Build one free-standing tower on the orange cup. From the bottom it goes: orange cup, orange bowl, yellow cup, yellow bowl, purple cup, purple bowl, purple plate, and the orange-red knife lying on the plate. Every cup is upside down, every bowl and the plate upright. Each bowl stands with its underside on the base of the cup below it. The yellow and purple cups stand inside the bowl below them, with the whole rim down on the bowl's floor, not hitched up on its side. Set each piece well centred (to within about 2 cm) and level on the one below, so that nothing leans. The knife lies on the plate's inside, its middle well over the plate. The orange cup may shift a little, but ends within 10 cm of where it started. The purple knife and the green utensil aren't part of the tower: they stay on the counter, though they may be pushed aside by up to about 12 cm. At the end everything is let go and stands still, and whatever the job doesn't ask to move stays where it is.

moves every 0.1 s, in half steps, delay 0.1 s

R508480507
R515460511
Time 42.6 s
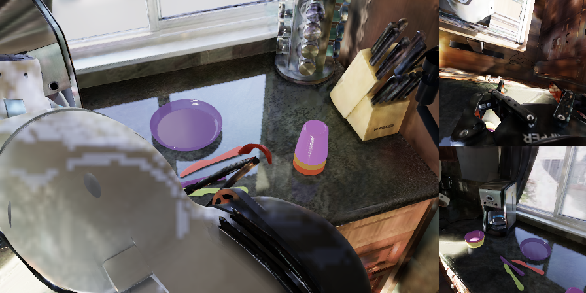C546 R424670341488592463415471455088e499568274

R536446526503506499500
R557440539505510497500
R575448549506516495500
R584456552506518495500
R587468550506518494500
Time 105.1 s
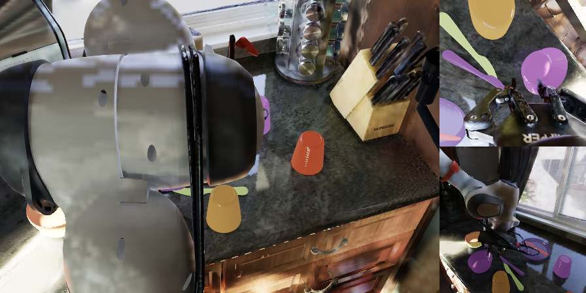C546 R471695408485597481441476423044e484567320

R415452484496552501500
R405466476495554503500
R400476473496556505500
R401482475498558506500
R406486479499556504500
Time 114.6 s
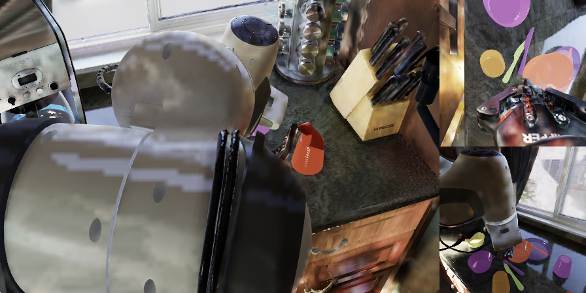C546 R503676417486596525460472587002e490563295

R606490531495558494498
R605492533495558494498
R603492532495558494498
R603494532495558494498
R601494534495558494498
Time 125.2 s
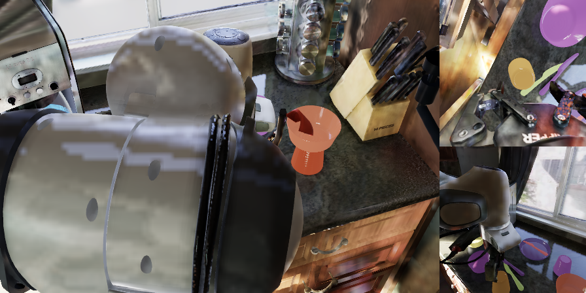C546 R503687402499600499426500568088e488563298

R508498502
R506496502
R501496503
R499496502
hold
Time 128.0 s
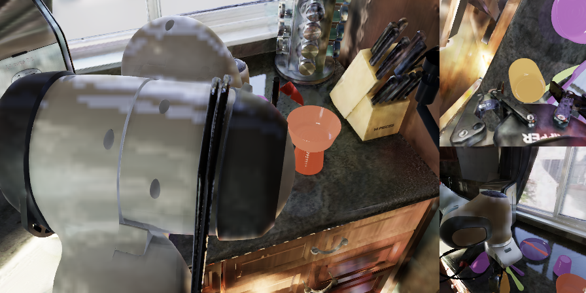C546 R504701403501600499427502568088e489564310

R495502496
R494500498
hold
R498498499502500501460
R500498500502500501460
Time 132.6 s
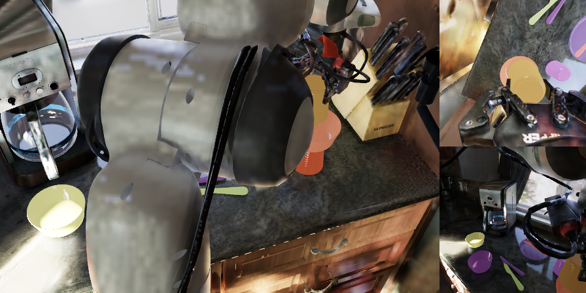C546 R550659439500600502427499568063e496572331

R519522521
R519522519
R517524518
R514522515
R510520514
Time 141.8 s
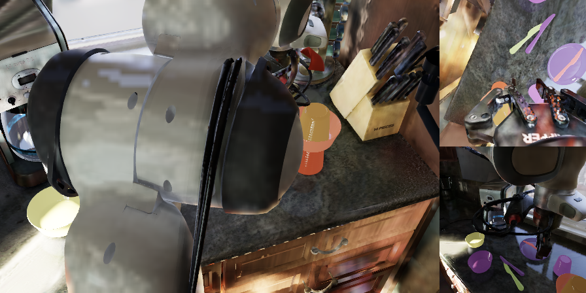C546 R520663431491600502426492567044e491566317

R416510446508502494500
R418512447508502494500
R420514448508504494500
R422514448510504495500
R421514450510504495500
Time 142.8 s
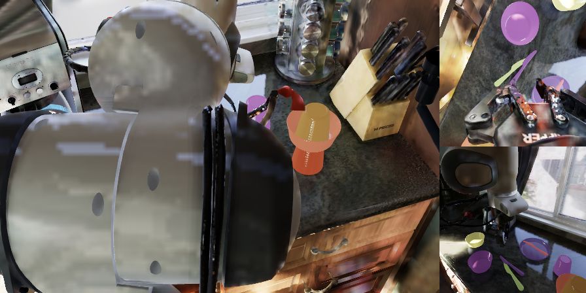C546 R487668416488599506426487567044e488563298

R416518455512506502500
R416518455512506502500
R416518455512506502500
R416518455510506501500
R417518457510506501500
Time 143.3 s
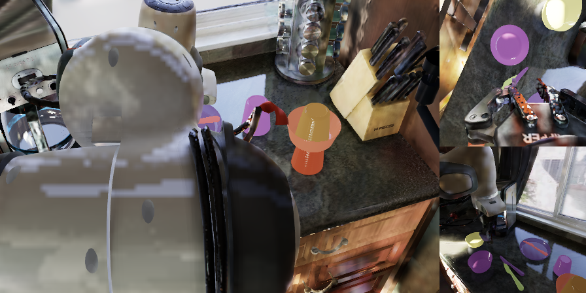C546 R471672408486599508427484566044e487564291

R417520457510506503500
R419522458511504504500
R421524458511504504500
R421524458512506502500
R421526458510506501500
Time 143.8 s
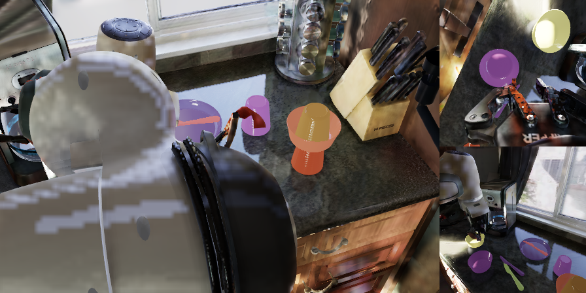C546 R454677401484598511427481566044e487564287

R420528460510506501500
R426530462510506503500
R429532465510506503500
R438532470510506503500
R445534474510504503500
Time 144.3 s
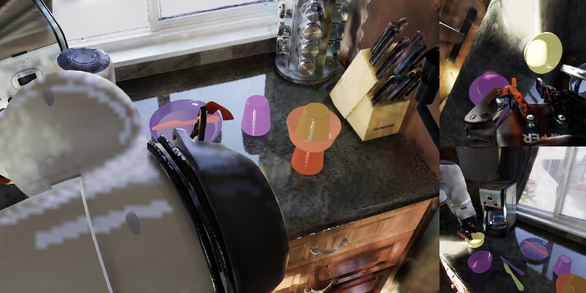C546 R439682394482597513428478565044e486564286

R465526485508504500500
R472526489506504500500
R475526492506506500500
R478520495506506502500
R479522493506504502500
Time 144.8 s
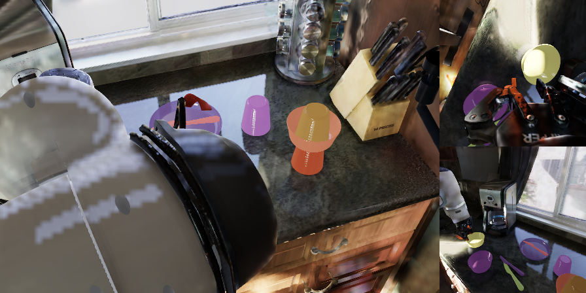C546 R432687391481597515428476565044e485564288

R483522495504504499500
R485520495504504499500
R487520496504504499500
R489520496506504500500
R490518497506504500500
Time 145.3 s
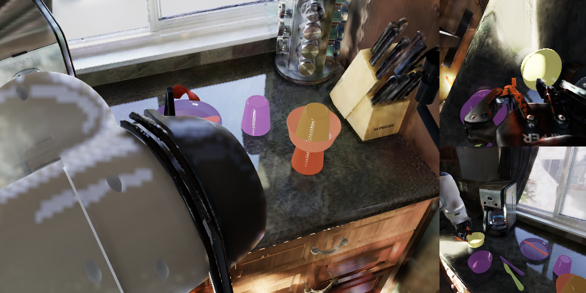C546 R430690390481597515428476565044e484564290

R490520497504504499500
R492520498
R492516500504504501500
R494510500506504502500
R494506500506504502500
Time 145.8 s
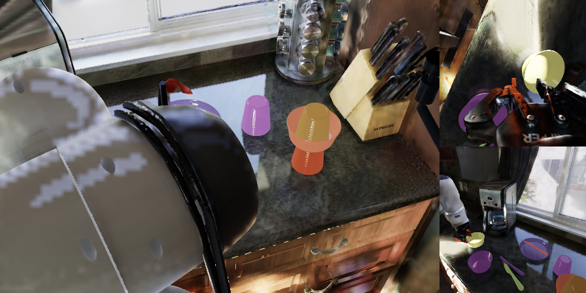C546 R429693389481597515428476566044e483563293

R496502499506502500500
hold
hold
hold
hold
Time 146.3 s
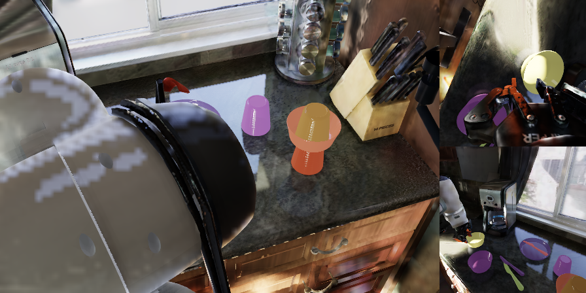C546 R428693389481597517429475565044e482563293

hold
hold
R504496501
R504496501
R504498501
R504498501
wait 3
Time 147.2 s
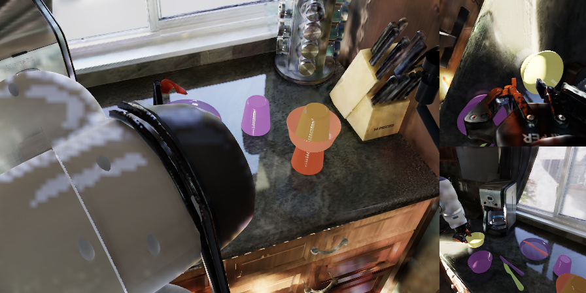C546 R428693389481597518429474566044e482563293

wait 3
R497516501
R494532505
R494532506
R491540510
R490542512
R490536512
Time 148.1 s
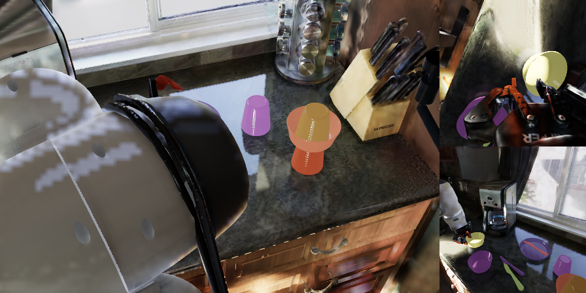C546 R428696389482597518429474566044e481563295

R488534511
R488530513
R486526512
R486526512
R486526512
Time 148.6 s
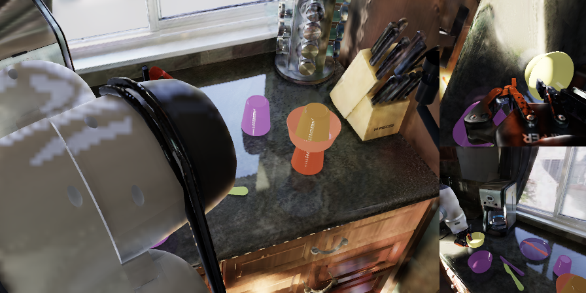C546 R428701389482597518429474566044e479564300

R485524514
R485524514
R485520514
R486516512
R486512510
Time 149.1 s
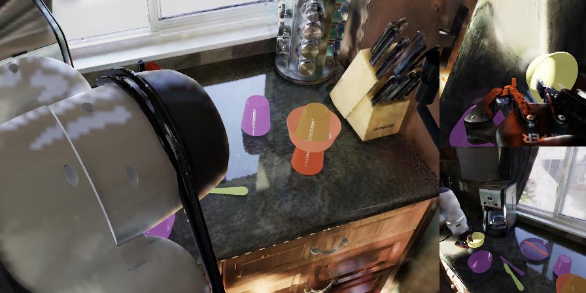C546 R428703390482597518429475566044e478564303

R486508510
R486508510
R489508509
R492508506497500501460
R495506503497500501460
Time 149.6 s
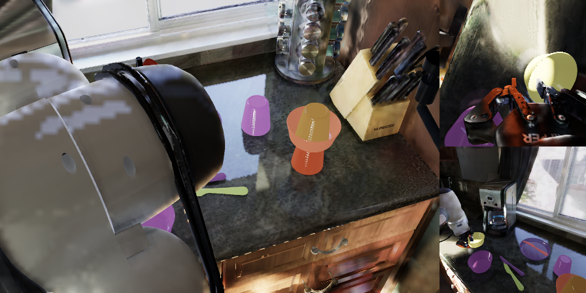C546 R426704391482597518429474566042e477564306

R497502501499500502460
R500498500500500500469
R503496499500500500478
R503496499500500500488
R503496499
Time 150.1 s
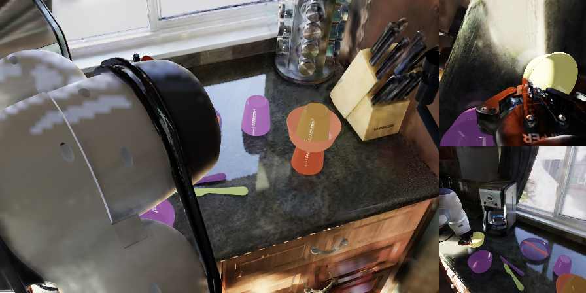C546 R426705392481597517429474566003e477564307

R503496499
R503496499
R503496499
R503496499
R503496499
R503498497
R501498496
R501498496
R501500496
R503500497
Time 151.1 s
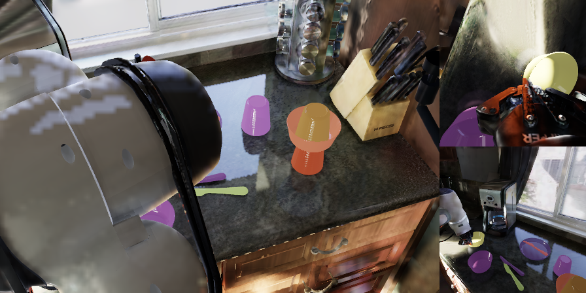C546 R426705392481597518429474566002e477564307

R504502495
R504502495
R503500497
hold
hold
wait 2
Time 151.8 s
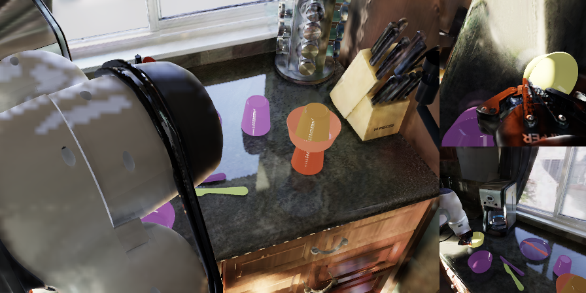C546 R426705391481597517429475566002e477564306

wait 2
R502480501
R506458502
R527438506500506500498
R546424512502514501498
R565424518503520499498
R578430518503526499498
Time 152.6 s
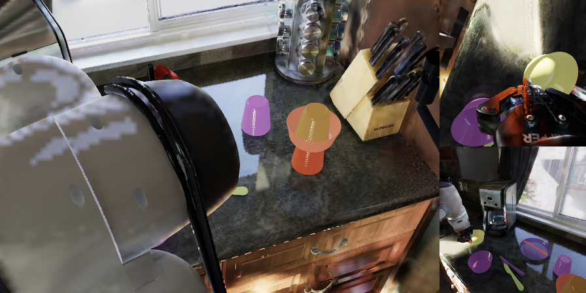C546 R429697392481597517431474568002e480564299

R586440514503530497498
R590446514501532496498
R592452514502532494498
R591452518502532494498
R592454520502532494498
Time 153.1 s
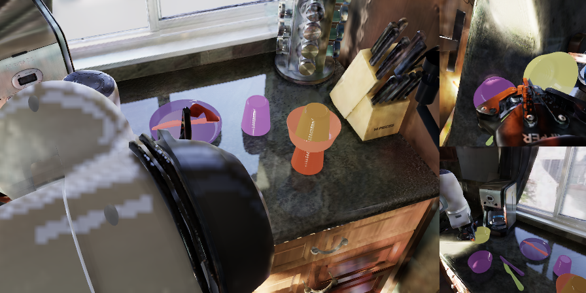C546 R444686395483596520444474579002e484564285

R592456520502532494498
R593458523502532494498
R593458523502532494498
R595460525500534494498
R594458529500534494498
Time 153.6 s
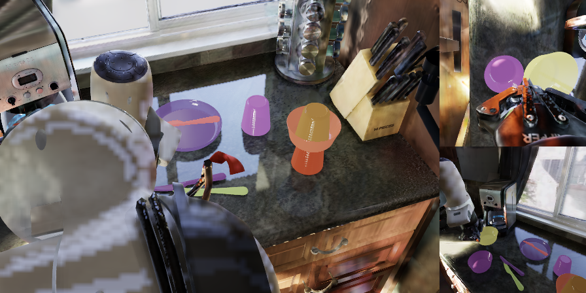C546 R459678398487596523460473588002e484566277

R594458534500534494498
R594458536500534494498
R596460536499534496498
R595462538499534496498
R597464539497534495498
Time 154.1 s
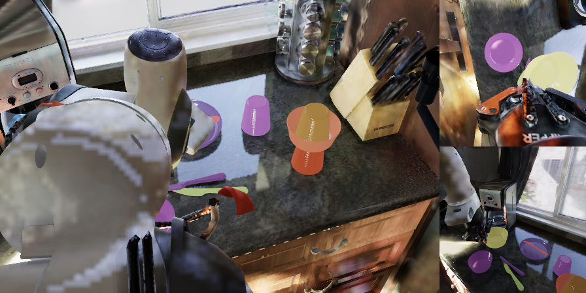C546 R475671402491596525477473594002e481567273

R597464539498534493498
R596466541498534493498
R598470543498536493498
R599472546495536494498
R600476548495536494498
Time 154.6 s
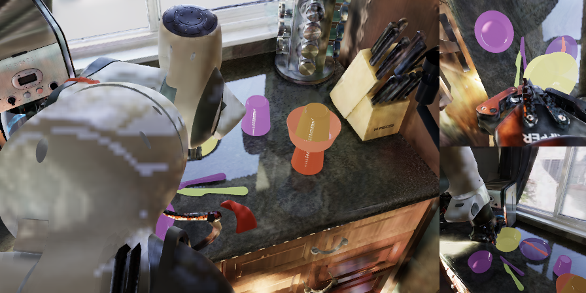C546 R491664406497596527496473596002e479567275

R601478553495536494498
R601480553495536494498
R600482554495536496498
R602484555495536496498
R604486556495536496498
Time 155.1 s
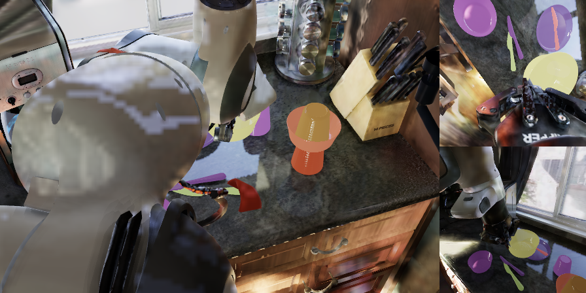C546 R507658412502596527516473595002e478565281

R604488558495536494498
R604490558495536494498
R604490558495536496498
R601494559495534496498
R601496559495534496498
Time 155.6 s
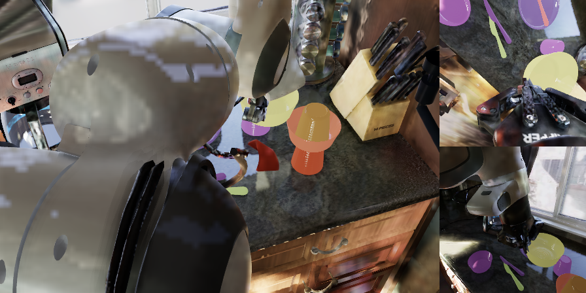C546 R523654418507596526535473590002e481564291

R593500557495532496498
R584504552495530496498
R563508541495522496498
R558510537495518494498
R554510534495514494498
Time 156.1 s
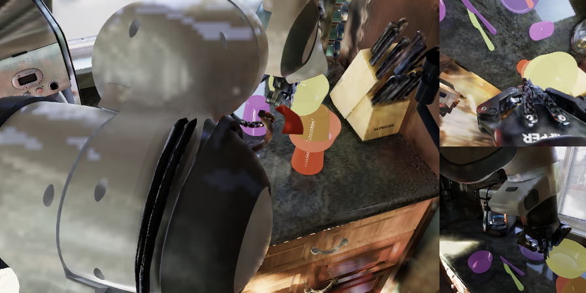C546 R535652425510596524548474584002e484563300

R545510529495512494498
R545510529495510494498
R544512526495508494498
R542512526495506494498
R541514523495506494498
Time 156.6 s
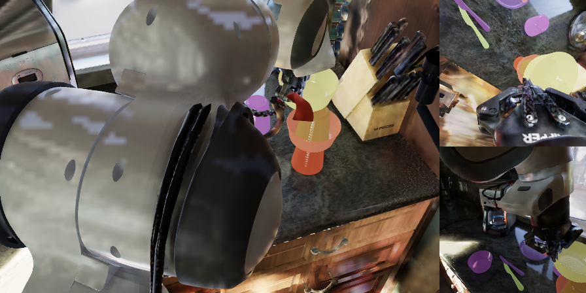C546 R539651427512597524551474582002e486564303

R541516523495506494498
R537516522495504496498
R537518522495504496498
R539518523497504495498
R533518521497502495498
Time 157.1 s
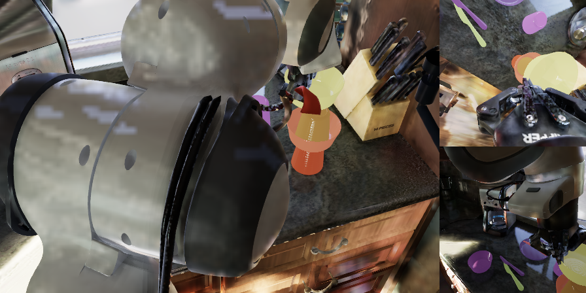C546 R542652429512597523552474581002e488564306

R530516518497502495498
R526514517497502495498
R526514517497502495498
R524514516497502495498
R524514516497502495498
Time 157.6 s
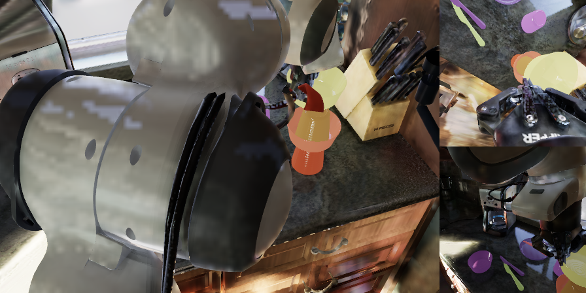C546 R543652429512597523553475581002e488564307

R521514515
R515510513
R507504511
R502500507
R497496503
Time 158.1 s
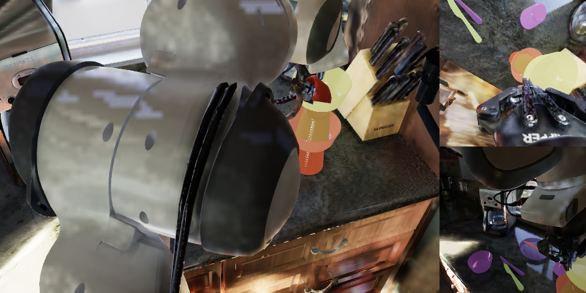C546 R547654431513597521553475581002e490565310

R496496499
R497498497
R497498495
R497498495
R497498495
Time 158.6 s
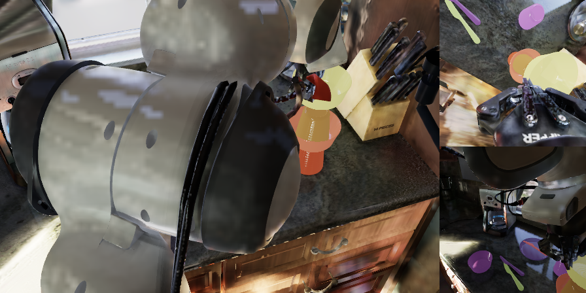C546 R547654432514597521553475581002e490565311

R497498495
R497500495
R497500495
R498502493
R497502495
R499502496
hold
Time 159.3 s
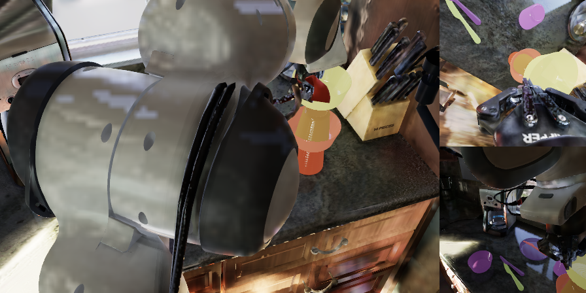C546 R546654431514597521553475581002e490565310

hold
hold
hold
R502512501
R502522501
R502524501
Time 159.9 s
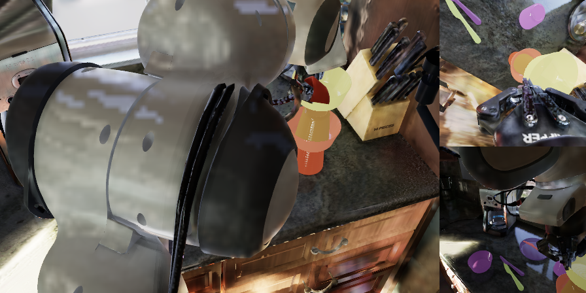C546 R546655431514597522553474581002e490564310

R502526501
R503524503
R505522506
R506522506
R506524508
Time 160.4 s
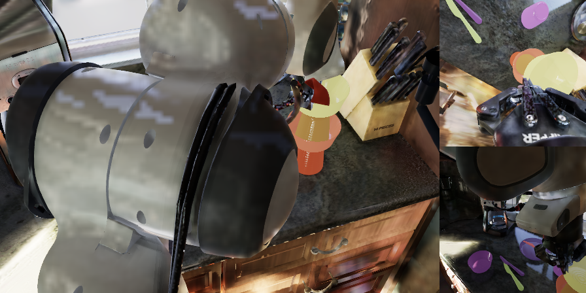C546 R546658430514597522553474581002e490565310

R506520508
R506520508
R506518508
R506514508
R506512508
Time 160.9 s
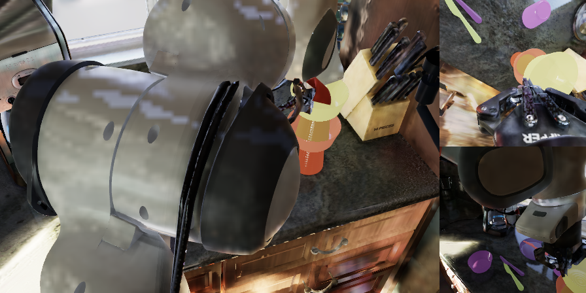C546 R546661430514597522553474581002e490565310

R506508508
R506508508
R506508508
R506508508
R504506508
R505504506
R505500506
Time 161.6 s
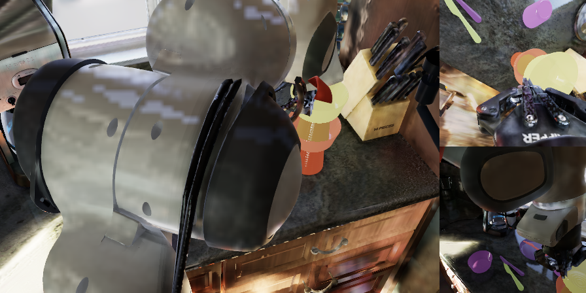C546 R546662430514597522553474581002e491565311

R505496506
R503496505
R501496503
hold
hold
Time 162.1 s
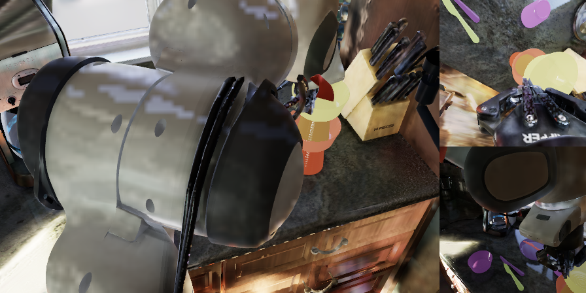C546 R547662431514597522553474581002e491565312

R497500497
R497500497
R497502497
R497502497
R497500497
R497500497
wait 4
R501498498500500500535
R501498498500500500535
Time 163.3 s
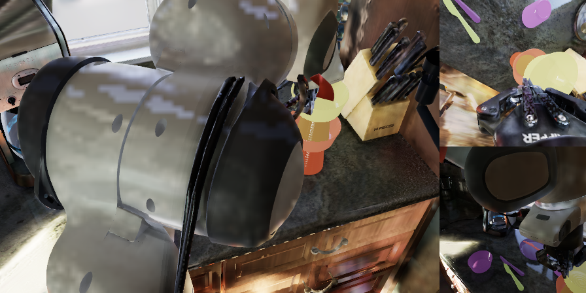C546 R547662431514597521553475581004e491565312

R501498498500500500532
R499498497500500500523
R495480494500500500514
R493460489500500500505
R484452505500500500540
